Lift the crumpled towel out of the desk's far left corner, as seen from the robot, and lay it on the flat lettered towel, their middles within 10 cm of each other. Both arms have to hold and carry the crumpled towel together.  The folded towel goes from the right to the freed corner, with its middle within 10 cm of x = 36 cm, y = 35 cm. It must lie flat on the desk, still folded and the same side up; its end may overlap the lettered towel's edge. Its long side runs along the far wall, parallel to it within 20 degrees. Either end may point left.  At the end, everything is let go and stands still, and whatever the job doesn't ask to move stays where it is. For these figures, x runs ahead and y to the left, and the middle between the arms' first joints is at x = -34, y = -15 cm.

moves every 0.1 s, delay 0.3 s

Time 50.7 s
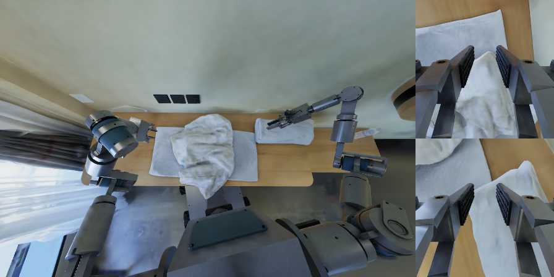C573 R598687324447585496539528588031e657648262 L426659301490597524525479595031e395627246

R503501504502498499500
R503501503502498500500
R502501503502498500500
R501501503
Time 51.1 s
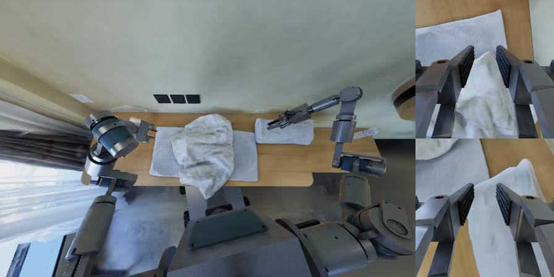C573 R599689325448585496536526590031e656648262 L426659301490597524525479594031e395627246

R502501502502499499500
R502501502
R501501502501499500500e494503502
R501500502501498500500e493504502
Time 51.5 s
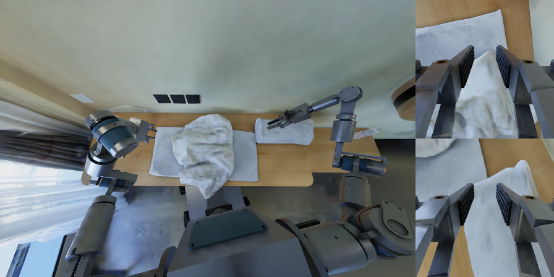C573 R599689326448586497534524591031e656648263 L426659301490597524525479594031e395627246

R500501501
R501501502
R501501502502499500500
R501500502
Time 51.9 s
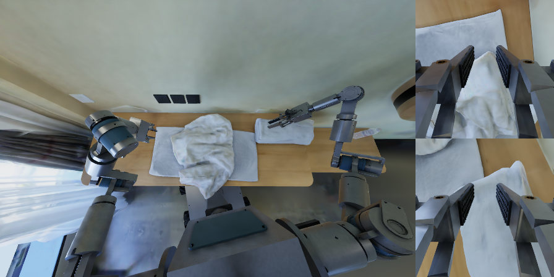C573 R600689327449586498533521592031e655649263 L426659301490597524525479594031e395627246

R502501502501499500500
R502501502501499499500
R501501502501499499500
R501500502
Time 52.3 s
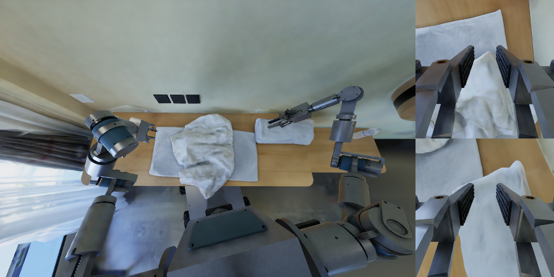C573 R601690328449586499532520593031e655649263 L426659301490597524525479594031e395627246

hold
hold
hold
hold
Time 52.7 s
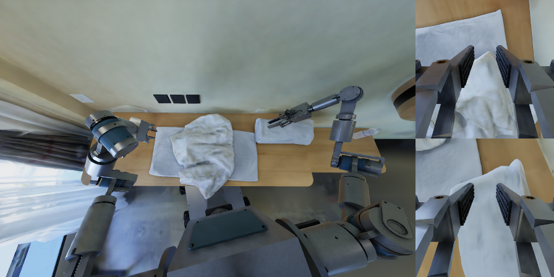C573 R601690328450586499531520593031e655649263 L426659301490597524525479594031e395627246

R499502500
R499505500
R499505501
R499504501
R499504500
R499504500
R499503500
